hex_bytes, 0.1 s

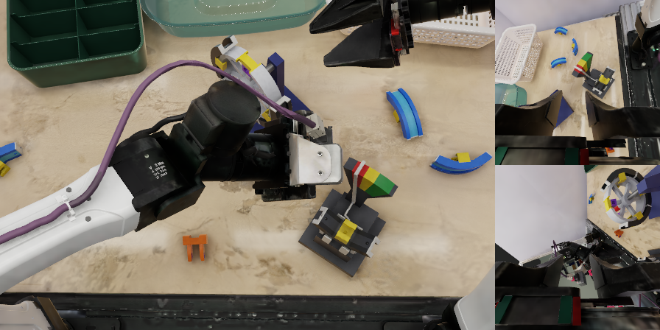R 87 497 328, -93 36 5, 36 93 -10, 60. L 82 639 231, 88 45 14, 3 26 -97, 49. Camera 848, -1 94 33, 100 1 0

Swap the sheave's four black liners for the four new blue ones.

7747D67917EC82F75F4D97F77FC7F286685B7CC6A5
